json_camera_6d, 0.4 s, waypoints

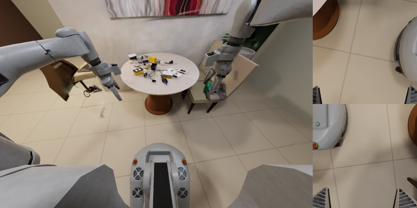R 331 -108 560, 1 63 78, 0 -78 63, 93. L -274 -77 649, 17 57 80, 35 73 -59, 119. Base. Head 0 51. Camera 625, -1 -63 -77
{"right": {"position": [0.331, -0.108, 0.560], "rotation": [-1.000, 0.006, 0.006, -0.001, -0.777, 0.629], "gripper": 0.093}, "left": {"position": [-0.274, -0.077, 0.649], "rotation": [0.923, -0.377, 0.077, 0.346, 0.726, -0.594], "gripper": 0.119}, "base": [0.000, 0.000, 0.000], "head": [0.000, 0.888]}

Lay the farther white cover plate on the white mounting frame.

{"right": {"position": [0.332, -0.108, 0.560], "rotation": [-1.000, 0.006, 0.004, -0.002, -0.778, 0.628], "gripper": 0.094}, "left": {"position": [-0.274, -0.077, 0.649], "rotation": [0.923, -0.377, 0.076, 0.346, 0.726, -0.594], "gripper": 0.119}, "base": [0.019, 0.000, 0.000], "head": [0.000, 0.888]}
